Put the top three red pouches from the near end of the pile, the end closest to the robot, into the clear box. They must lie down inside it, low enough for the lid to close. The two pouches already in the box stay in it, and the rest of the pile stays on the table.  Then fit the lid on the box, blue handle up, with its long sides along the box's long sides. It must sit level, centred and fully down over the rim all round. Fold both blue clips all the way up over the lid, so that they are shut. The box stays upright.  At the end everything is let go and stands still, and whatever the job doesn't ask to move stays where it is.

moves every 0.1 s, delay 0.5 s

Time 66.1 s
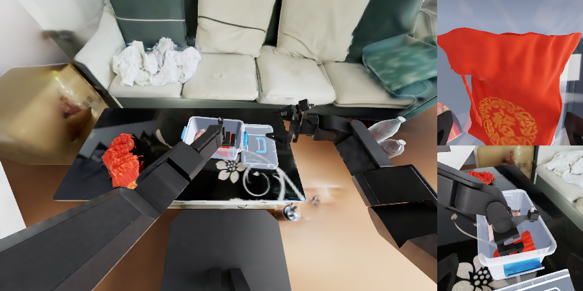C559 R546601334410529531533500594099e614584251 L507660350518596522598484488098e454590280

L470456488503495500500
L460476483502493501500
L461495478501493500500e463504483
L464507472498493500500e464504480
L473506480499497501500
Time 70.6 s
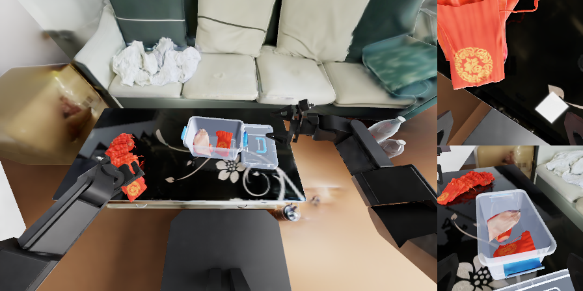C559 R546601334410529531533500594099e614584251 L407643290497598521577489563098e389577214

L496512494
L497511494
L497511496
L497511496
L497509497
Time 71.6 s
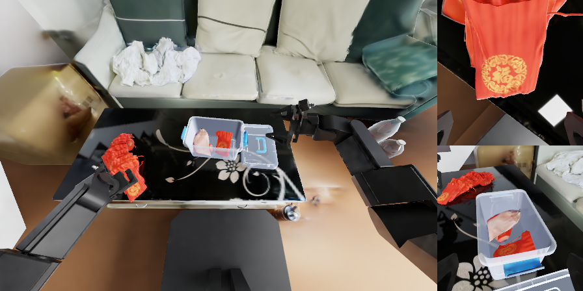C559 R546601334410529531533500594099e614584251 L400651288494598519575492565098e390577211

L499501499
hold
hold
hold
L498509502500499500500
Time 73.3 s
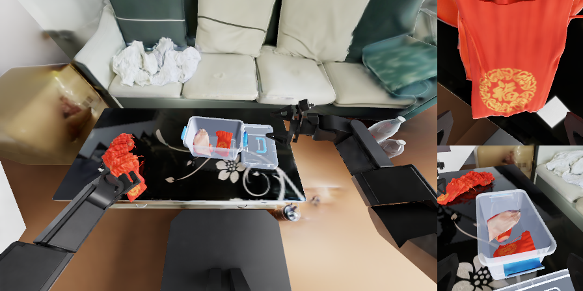C559 R546601334410529531533500594099e614584251 L399660289495598519574491567098e393581213

hold
hold
L501506502
L502511504
L503514503500501499500
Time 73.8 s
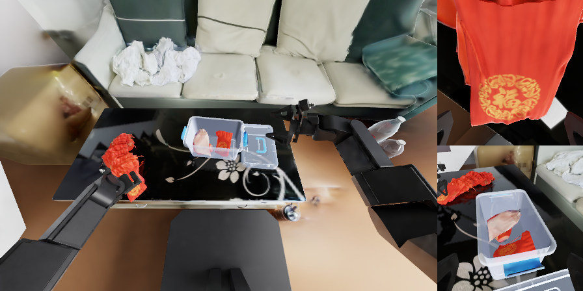C559 R546601334410529531533500594099e614584251 L398663290495598519573491568098e395583214

L501512501
L498510498
L499508500
L501508501
L501509501
L500509500
L501506499
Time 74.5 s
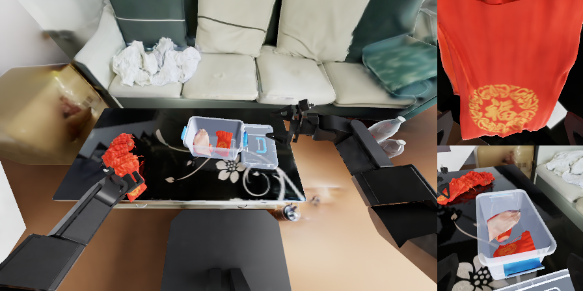C559 R546601334410529531533500594099e614584251 L398667291495598520573490567098e396584216

L501504498
L502503498
L502502498
L502502498
L502502498
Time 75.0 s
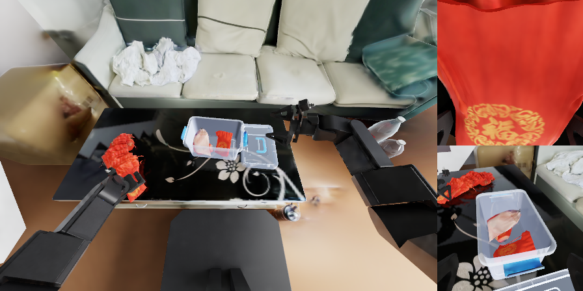C559 R546601334410529531533500594099e614584251 L398670292495598520573490567098e397585217

L502502498
L502502498
L502502498
L502502498
L501502498
hold
L498498501
L498498501
L498498501
L498499501
L498498501500500500495
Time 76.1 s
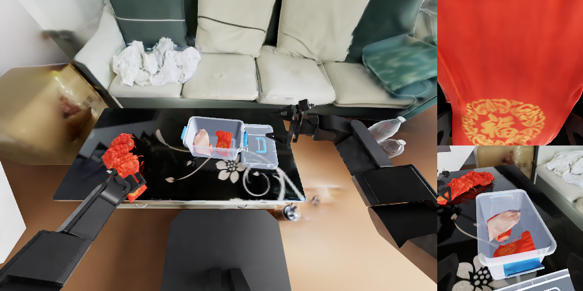C559 R546601334410529531533500594099e614584251 L398671292495598520573490567098e397586217

L498498501500500500495
L498498501500500500494
L499498501500500500494
L499498501500500500494
L498498502501500501494
L498498502501500501494
L499498501500500501494
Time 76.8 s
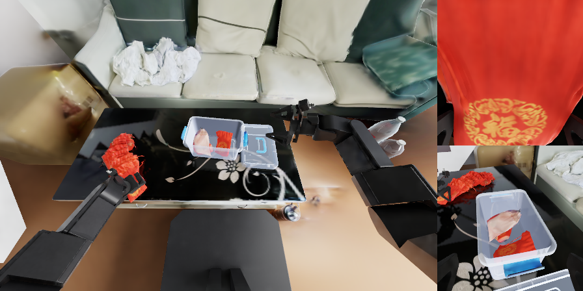C559 R546601334410529531533500594099e614584251 L398671291495598519573490568094e397586217

L499498501500500500494
L499498502501501500495
L498499501500500501495
L498499500500500501507
hold
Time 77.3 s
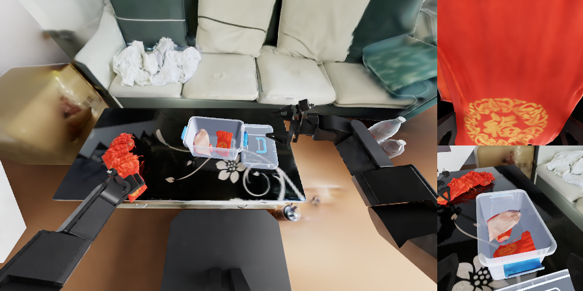C559 R546601334410529531533500594099e614584251 L398671291496598519573490567085e397586217

hold
hold
L501492499
L502484498
L507468499
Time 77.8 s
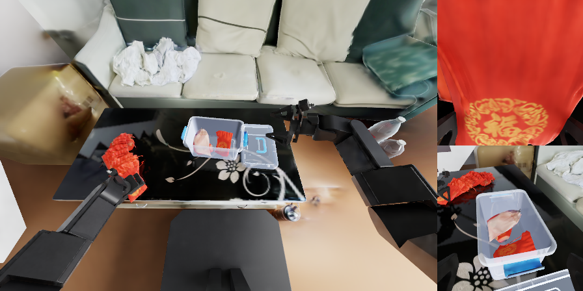C559 R546601334410529531533500594099e614584251 L399671291496598519573490567085e397586217

L507456498501503500500
L520457507501508501500
L532462518502511502500
L542472522502512499500
L538474525503511499500
L530477522502509501500
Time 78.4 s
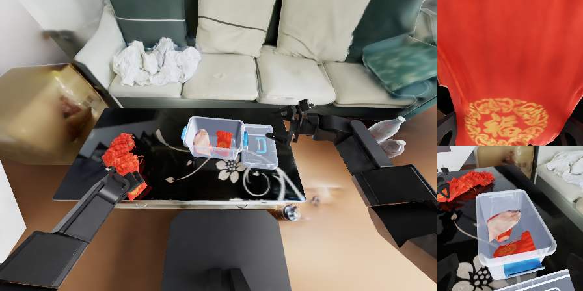C559 R546601334410529531533500594099e614584251 L402662291497598518573490568085e396584218

L518486513501506501500
L518485514502507500500
L522484513500507501500
L529479519501509501500
L520483517503507500500e504502515
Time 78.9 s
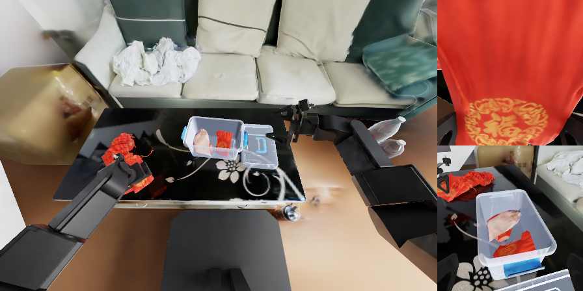C559 R546601334410529531533500594099e614584251 L417650299499598518582491556085e393582224

L520485514502506500500e505503513
L525486512500506500500
L537482519502509498500
L526485516503506498500
L524488513501506499500
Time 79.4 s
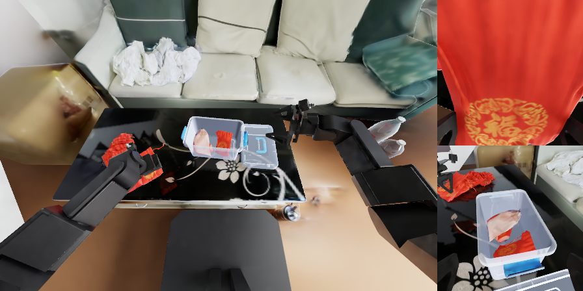C559 R546601334410529531533500594099e614584251 L427642306500598519588491546085e394583234

L529489512500508500500
L537484521502509500500
L525489514501505499500e505495527
L525492512501506499500e504493527
L527492512500508500500
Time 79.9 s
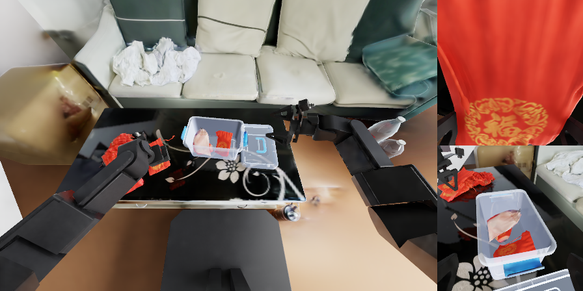C559 R546601334410529531533500594099e614584251 L436637311502598518592491538085e396583242

L531489519501509500500
L522493514501506500500
L524498512500506500500e511494526
L525500513499506501500e512491530
L531495521500508501500
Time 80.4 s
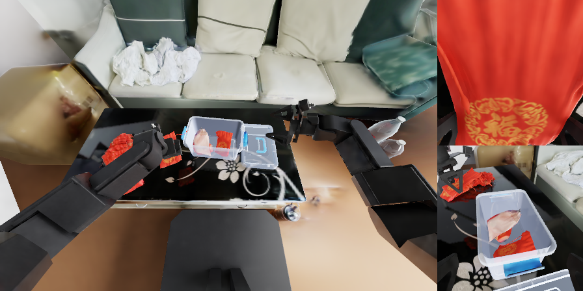C559 R546601334410529531533500594099e614584251 L450632318504598518596491526085e400581256

L523497515500505500500
L523503510499505500500
L525505513498507501500e517493524
L534502520499509500500e523491532
L522498517501506501500
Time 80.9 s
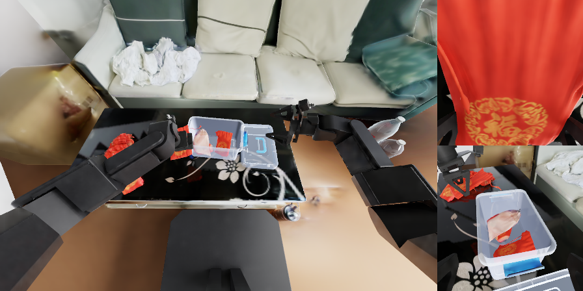C559 R546601334410529531533500594099e614584251 L463628326506598519599491514085e405578269

L521503512499504501500
L526507512498506501500
L533503517499507500500
L523500514500505499500e517491520
L516503510499504500500e512490517
